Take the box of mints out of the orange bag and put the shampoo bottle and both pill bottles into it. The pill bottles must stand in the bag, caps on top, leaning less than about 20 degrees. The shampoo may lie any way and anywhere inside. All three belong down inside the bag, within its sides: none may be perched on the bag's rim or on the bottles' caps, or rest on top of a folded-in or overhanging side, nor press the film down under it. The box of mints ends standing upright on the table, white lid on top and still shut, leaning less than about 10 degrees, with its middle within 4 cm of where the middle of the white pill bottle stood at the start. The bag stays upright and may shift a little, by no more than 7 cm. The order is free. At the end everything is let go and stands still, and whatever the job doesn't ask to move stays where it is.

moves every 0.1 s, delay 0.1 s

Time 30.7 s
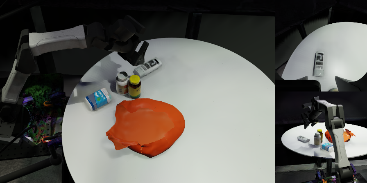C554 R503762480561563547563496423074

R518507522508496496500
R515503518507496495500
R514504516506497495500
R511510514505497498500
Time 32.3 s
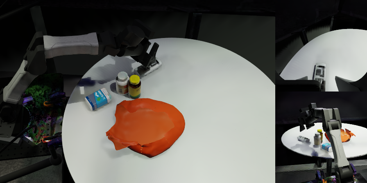C554 R514771489564554555566497425074

R497506504502498503500
R498504504
R499503502
hold
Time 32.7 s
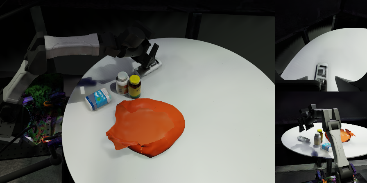C554 R513773490562554557568500426074

R500498500
R500497499
R500497499
R500497499
R500497499
R500497499
R500497499
R500498499
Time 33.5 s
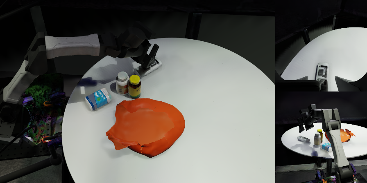C554 R513772491562554557568500426074

hold
hold
R499501499
hold
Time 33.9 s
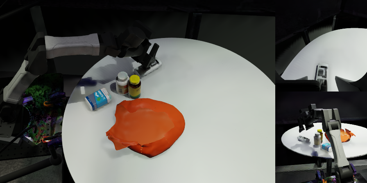C554 R513772491562554557568500426074

hold
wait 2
R504515502498503501500
R507526504497505503500
R510535506496507504500
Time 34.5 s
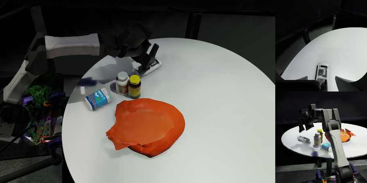C554 R513773491561555557568501426074

R509529505497506503500
R510522503497506501500
R512512500497506498500
R513508500498506497500
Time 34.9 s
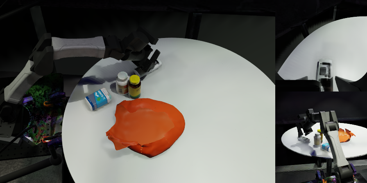C554 R513784493558561553565504424074

R513509502498506497500
R512508502498505497500
R512506503498505497500
R513504502499504496500
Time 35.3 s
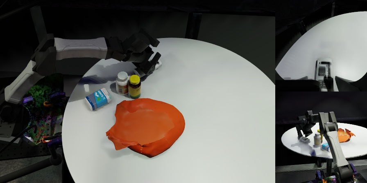C554 R514788493559564550563504422074

R512503502499504496500
R512504501499504496500
R511502501499504496500
R511499502499503496500
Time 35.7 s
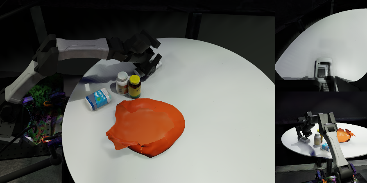C554 R515791493559565548561503421074

R510496502500503495500
R510495502500503495500
R508496501500502496500
R508496501500502496500
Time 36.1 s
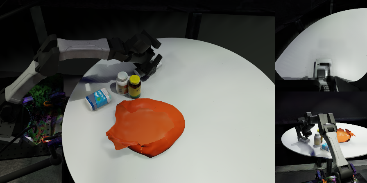C554 R516791493560565547560503420074

R507497501500502496500
R505498501500501497500
R503499501
hold
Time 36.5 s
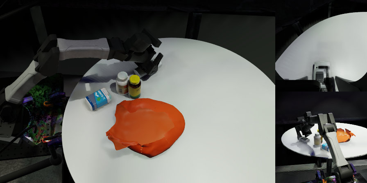C554 R518790494563562547559501420074

R499503499
R498503499
R498503499
R498503499
R498503499
R498503499
R498503499
R498503499
R498503499499500501460
R499502499499500501460
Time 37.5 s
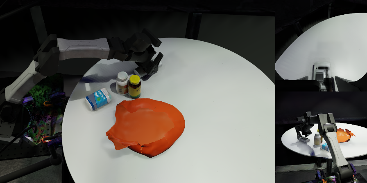C554 R518790494563562547559500419067

R499501499499500501460
R499501499500500501461
R499501499500500501465
R499501499500500501465
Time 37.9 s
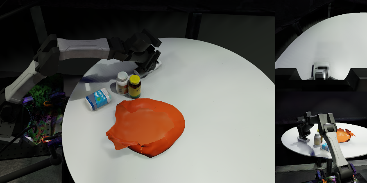C554 R518790494563562546559500419035

R499501499500500500465
hold
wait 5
R498501500
R498501500
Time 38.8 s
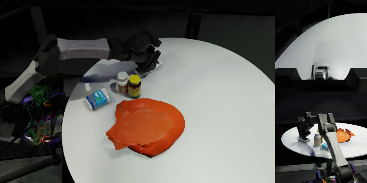C554 R518790494564562546559500419035

R498501499
R498501499
R498501499
R497501500
R498501499
R496478498
R494455496
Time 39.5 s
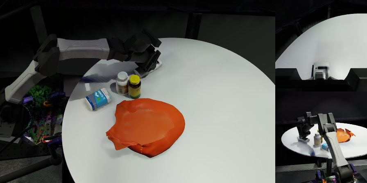C554 R518790494564562547559500419035

R486435489499501501490
R484418483501502497490
R489432486501502494490
R483423478502503492490
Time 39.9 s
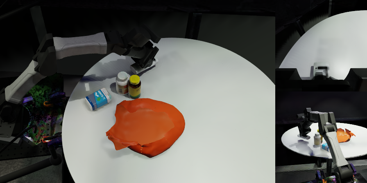C554 R511783491557569544558504419035

R493428483503502489490
R488416478503503487490
R493428484503502487490
R488429473503503488490
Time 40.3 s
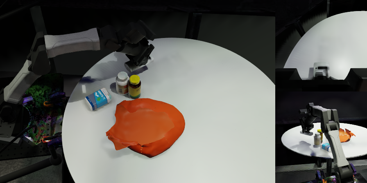C554 R508773486559568543556503417035

R486429461503504488490
R488438452503505488490
R493444449503505487490
R497452453503504486490
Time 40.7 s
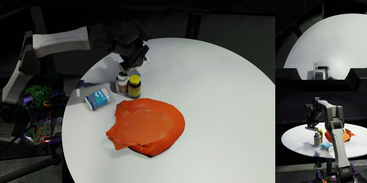C554 R503763474563567539550503413035

R501458473502500486490
R505460476502499485490
R508458473502499483490
R508455466503500481490
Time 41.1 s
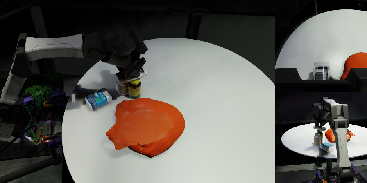C554 R500763460564568534544504410035

R509454470502501481490
R511454466501502481490
R513454467501501480490
R512453464501501480490
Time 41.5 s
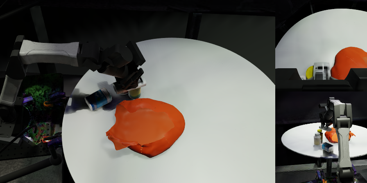C554 R499763448567567531538504408035

R512451473500499480490
R514450469499500479490
R515450468499500479490
R515452463499500479490
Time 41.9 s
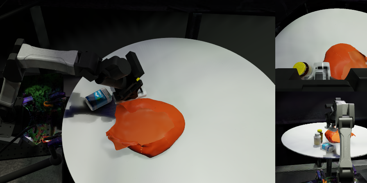C554 R499764437570566528533505406035

R515453471499499480490
R521456470498500480490
R528460471498499480490
R534463469498499481490
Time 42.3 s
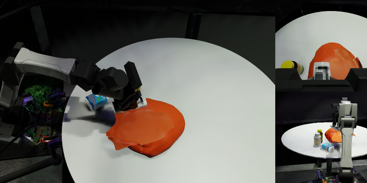C554 R500762425574563525528505404035

R535465475497498482490
R536470475497498483490
R534472481497498484490
R534471484497497484490
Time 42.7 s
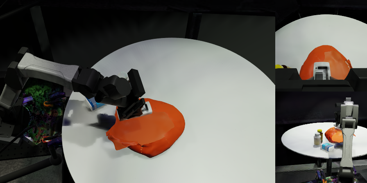C554 R505762418577560523525504403035

R532470486497497485490
R529468487497497485490
R525468488497497485490
R521470490497497487490
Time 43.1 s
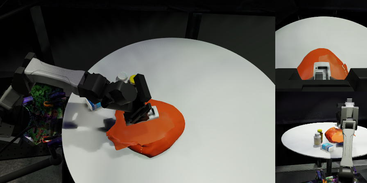C554 R510763414579558522525503403035

R520472491497497487490
R521473491497497488490
R519475491497497489490
R518474492497497489490
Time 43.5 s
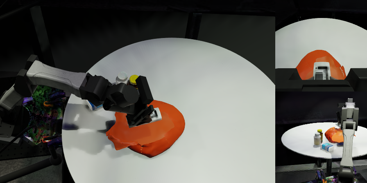C554 R513762411580556521524503403035

R513474494497497489490
R511474497497497490490
R510474498497497490490
R510474498497497490490
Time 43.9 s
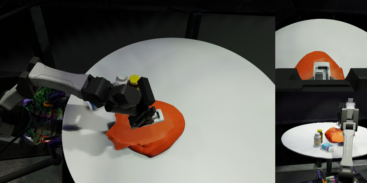C554 R514763411580556521524502403035

R511474498497497490490
R510475498498497490490
R509479497498498491490
R507488497499499494490
R504494498499500497490
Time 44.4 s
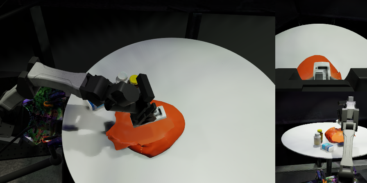C554 R516758410583551522526499404035

R503495499
R502497500
hold
R501503500
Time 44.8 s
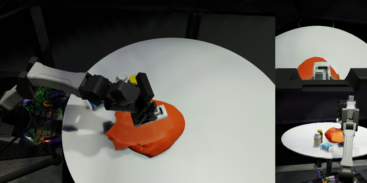C554 R517755410585548522526498404035

R500503501
R500503501
R500503501
R500503501
R500503501
R500502500
hold
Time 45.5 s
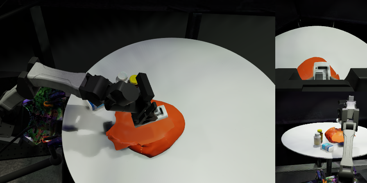C554 R517756410585549522526498404035

hold
hold
hold
hold
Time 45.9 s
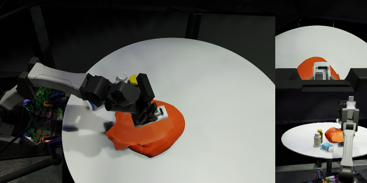C554 R517756410584549522526498404035

R499514500499500503490
R500530500498500505490
R500531499499500505490
R500544498498501508490
R501547498497501508490
R501539498497501506490
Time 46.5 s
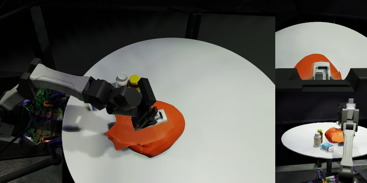C554 R517763409582552522526499404035

R502543500497501507490
R504543500497500507490
R504537500497500506490
R506535501497498505490
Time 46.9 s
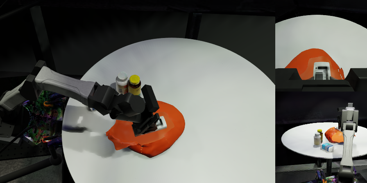C554 R517773409579557521526499404035

R508530502497497504490
R510525502497496503490
R508515502497496501490
R506509503497496501490
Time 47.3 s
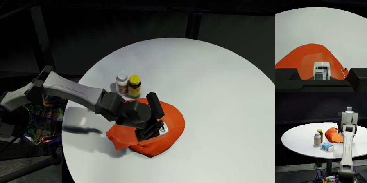C554 R520783408576561522529499404035

R503506504498496502490
R504507505499496502490
R501512507500496504490
R498516509500496505490
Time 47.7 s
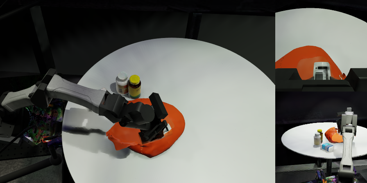C554 R524783407577560522531495405035

R498517509501495505490
R497515509501496505490
R497510509501496504490
R495507509501497504490
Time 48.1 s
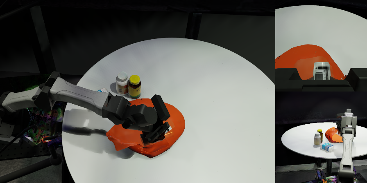C554 R525786407576561523532495405035

R495505509501497503490
R495505509502497503490
R495505509502497503490
R495505508502498503490
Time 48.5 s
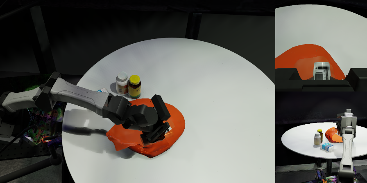C554 R524787408575562523533495406035

R497504506501498502490
R498502503
R499502501
hold
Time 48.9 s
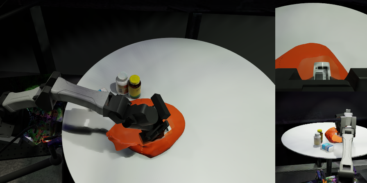C554 R523787410573563526535497407035

hold
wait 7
R500501499500501500521
R500500499500501500521
R500500499500501500520
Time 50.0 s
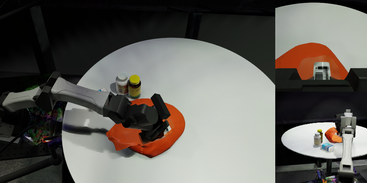C554 R523788410573563526536497407053

hold
hold
hold
hold
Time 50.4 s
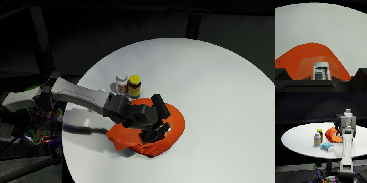C554 R523788410573563526536497407055

hold
R492481496
R485460494
R471444494
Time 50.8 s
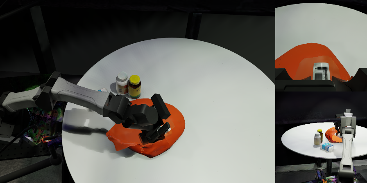C554 R523787410573563526536497407055

R461434493
R449439499501502502500
R445436507501503502500
R455443523501507500500
